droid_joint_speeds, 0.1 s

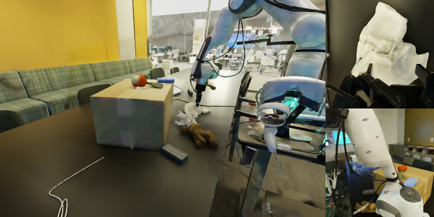R joints -22 49 1 -118 27 171 -69, 514 -230 67, 10 3 -99, -34 94 0, 85. Camera 185 887 483, 46 -81 -37, -87 -50 0

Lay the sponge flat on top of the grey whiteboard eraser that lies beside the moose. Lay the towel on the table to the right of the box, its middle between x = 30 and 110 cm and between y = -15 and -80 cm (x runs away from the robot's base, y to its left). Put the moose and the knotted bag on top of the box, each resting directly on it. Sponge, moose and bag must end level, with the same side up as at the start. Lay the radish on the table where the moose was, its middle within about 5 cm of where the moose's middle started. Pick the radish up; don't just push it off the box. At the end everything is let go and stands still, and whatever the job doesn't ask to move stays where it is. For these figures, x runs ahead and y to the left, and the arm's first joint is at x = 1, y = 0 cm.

[0.15, -0.39, -0.11, -0.24, -0.02, -0.17, 0.12, 0.01]
